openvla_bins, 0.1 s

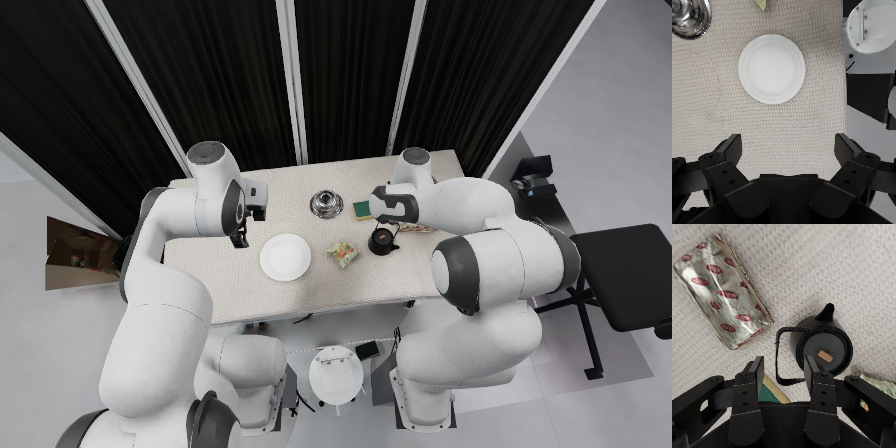R 199 -27 1185, -1 45 89, -46 79 -40, 38. L -242 15 946, 0 45 89, 4 89 -45, 85. Camera 1157, 2 -48 -88

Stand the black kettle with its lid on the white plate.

128 129 130 129 129 129 115 128 128 128 128 128 128 255
